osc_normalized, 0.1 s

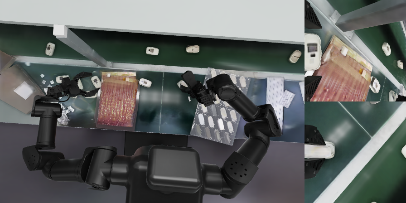R 370 -126 49, 23 20 -95, 67 -74 0, 27. L 357 419 26, 41 -67 -62, -85 -52 1, 93. Camera 265 67 1007, -1 0 -100, 7 -100 0

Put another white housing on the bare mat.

[0.000, 0.000, 0.000, 0.000, 0.000, 0.000, 0.72, -0.002, 0.001, -0.010, 0.000, 0.000, 0.000, -0.73]
